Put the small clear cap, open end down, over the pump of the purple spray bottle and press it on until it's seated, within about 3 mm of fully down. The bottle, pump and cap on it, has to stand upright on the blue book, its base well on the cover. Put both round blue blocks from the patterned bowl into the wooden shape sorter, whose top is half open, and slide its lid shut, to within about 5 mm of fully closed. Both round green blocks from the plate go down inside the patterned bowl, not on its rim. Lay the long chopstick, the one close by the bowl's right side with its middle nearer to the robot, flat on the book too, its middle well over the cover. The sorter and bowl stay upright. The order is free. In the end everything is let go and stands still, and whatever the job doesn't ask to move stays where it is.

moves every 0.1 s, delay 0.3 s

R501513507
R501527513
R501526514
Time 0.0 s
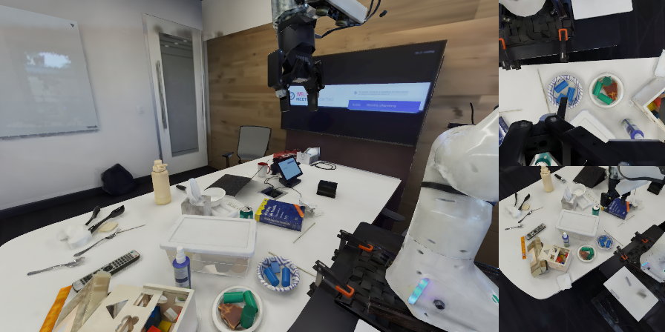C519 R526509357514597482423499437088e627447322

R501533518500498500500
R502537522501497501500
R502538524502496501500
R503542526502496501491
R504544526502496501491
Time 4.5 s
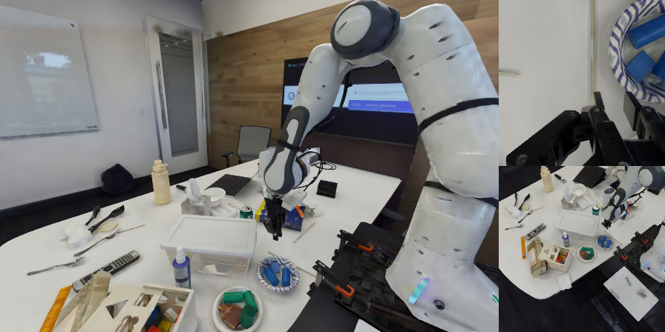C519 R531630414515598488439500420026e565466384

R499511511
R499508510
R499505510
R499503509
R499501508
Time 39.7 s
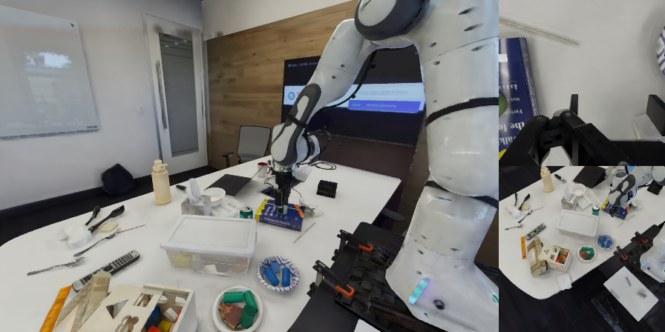C519 R538612432509599494457499410069e577456378

R493520462501493498500
R494519464501493497500
R493520463501492497500
R492520461501492498500
R493519464501493498500
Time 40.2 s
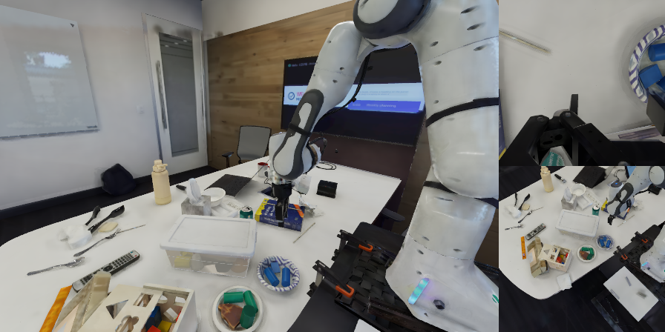C519 R536618417512599495467499406069e573457376

R493520462500493498500
R493519464500493498500
R493517467501494498500
R495513476501495499500
R496513481501497499500
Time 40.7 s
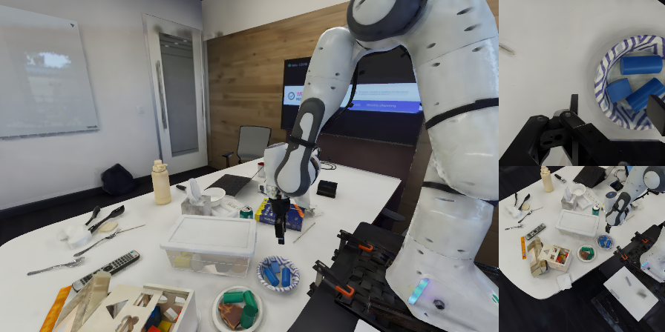C519 R534625402516599495476499403069e567459374

R498512486
R499512488
R499511490
R498510491
R498509492
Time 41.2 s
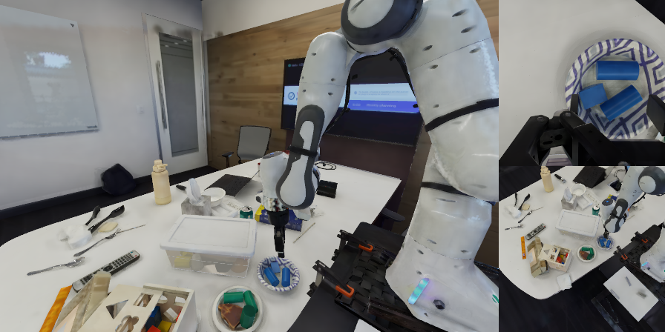C519 R532629394517598495481498402069e562462372

R498508493
R498508493
R499508493
R499506495
R500505497
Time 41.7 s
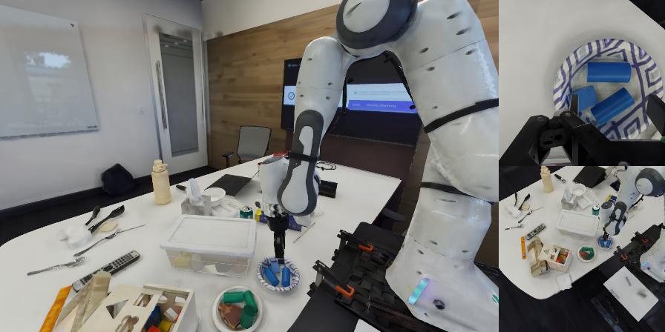C519 R532631390518598495481499402069e560463372

R500503500
R500502501
R500502501
R500502501
R500502501
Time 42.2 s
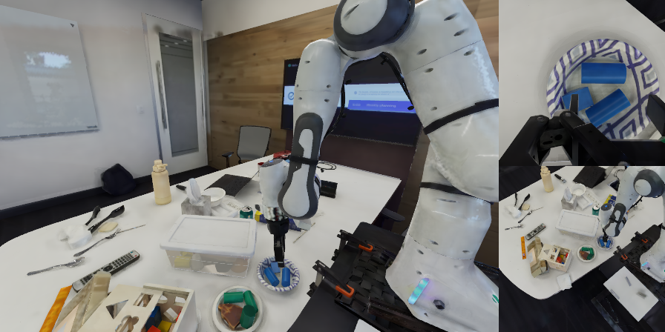C519 R532632389518598495481499402069e558464371

R501502501
R501501502
hold
hold
hold
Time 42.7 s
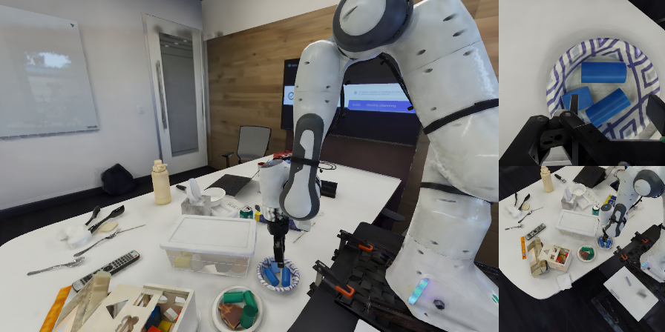C519 R532633389517598496481499402069e558464371

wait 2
R503513498
R507523497
R508525497
R507529497
R504528499
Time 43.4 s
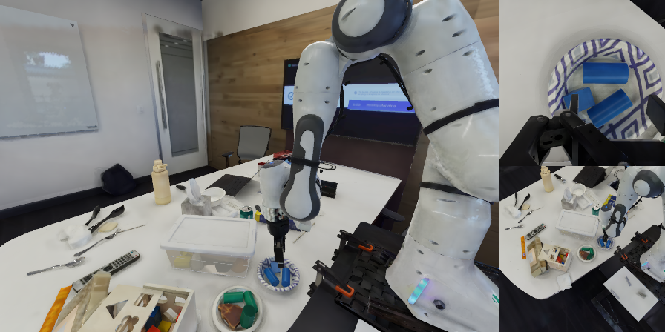C519 R532634389517598497481500402069e557466372

R500525502
R499522503
R498519503
R498515502
R498513502
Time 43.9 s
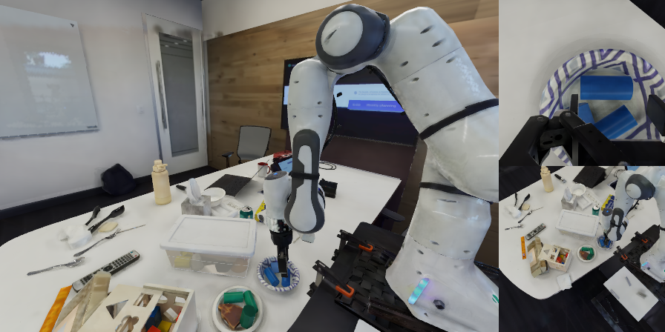C519 R535643388517598496481499402069e551472374

R498512502
R498509502
R499510501
R500510501
R500509501
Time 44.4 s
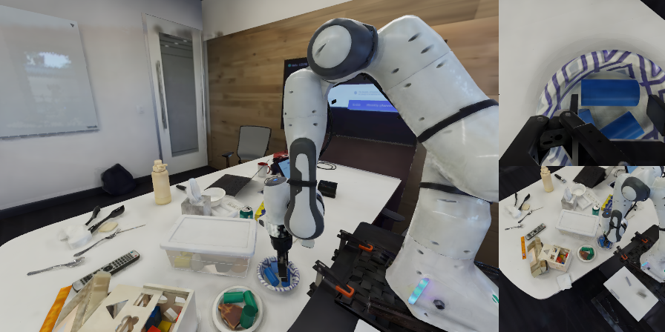C519 R535647388517598496481500402069e549476376

R499507501
R498505502
R498503502
R498502502
R498502501
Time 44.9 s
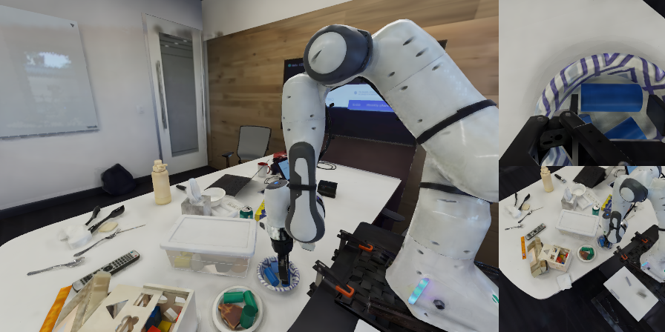C519 R536649387517598496481500402069e547478376

R499502501
hold
hold
hold
hold
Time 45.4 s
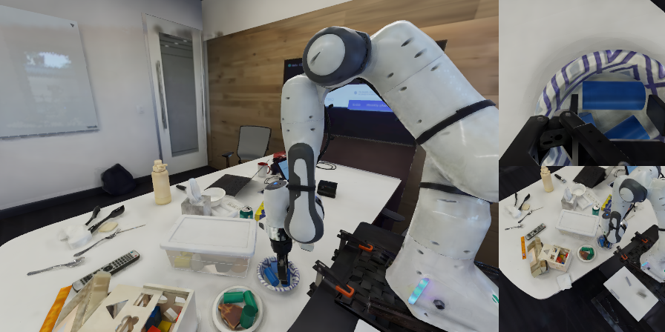C519 R535650388517598496481500402069e547479376

hold
hold
R500499500500500500460
R500499500500500500460
R500499500500500500460
R500499500500500500460
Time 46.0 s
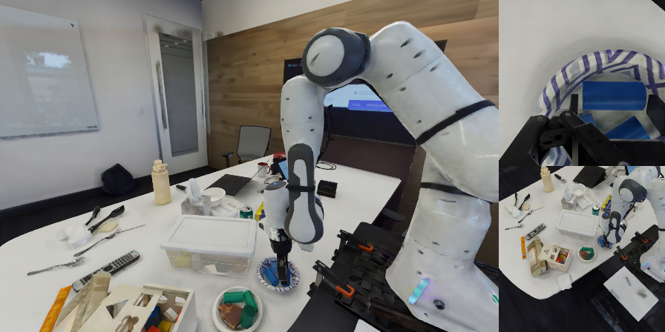C519 R535650388517598496481500402066e547479376

R500499500500500500460
R500499500500500500460
hold
hold
hold
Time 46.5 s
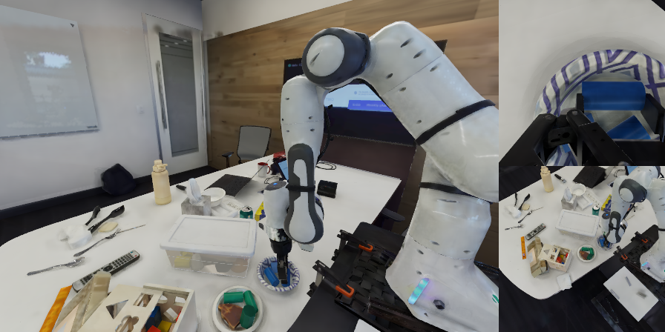C519 R535650388517598496481500402060e547478376

hold
R500490500
R500482500
R501470499
R503459498
R495457488
R487458478499500500490
R483465472
R478471466499499500490
R475476464499499501490
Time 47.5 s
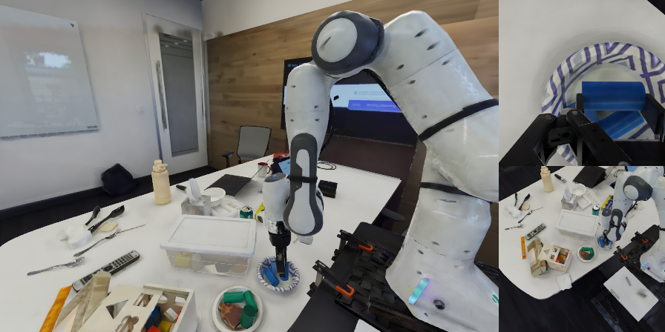C519 R532641388516599497481500402060e551472373

R476480466
R474481466499500501490
R473481467
R473482471500501500490
R469481471500501501490
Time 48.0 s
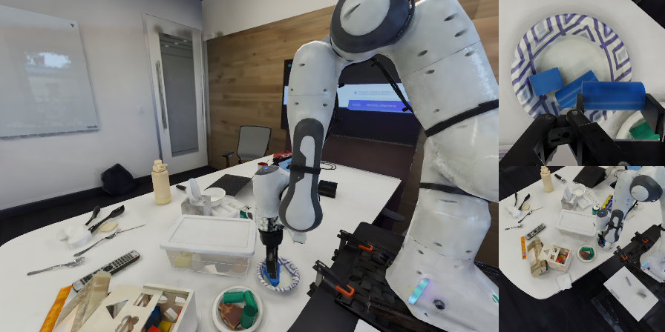C519 R522634377513599498483500401060e554466365

R467481471
R469483472499501501490
R468482472
R467482472499501501490
R469483474
